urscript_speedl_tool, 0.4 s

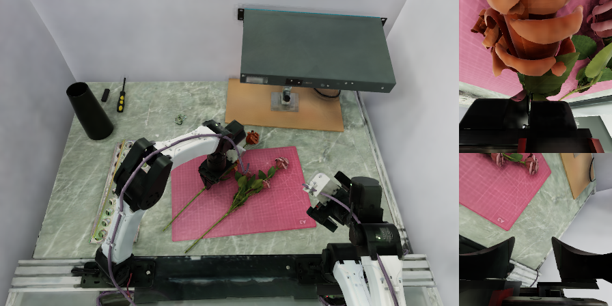R 307 812 339, -16 70 70, 59 -49 64, 86. L -52 928 441, -2 100 -1, 77 1 -64, 2. Camera 949, 1 85 52, 100 -1 0

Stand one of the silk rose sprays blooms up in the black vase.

speedl(in_tool([0.000, 0.000, 0.000, 0.00, 0.00, 0.00]), a=5) # right
rq_move(0) # right
speedl(in_tool([-0.058, -0.095, -0.145, 0.16, 0.33, -0.17]), a=5) # left
rq_move(255) # left
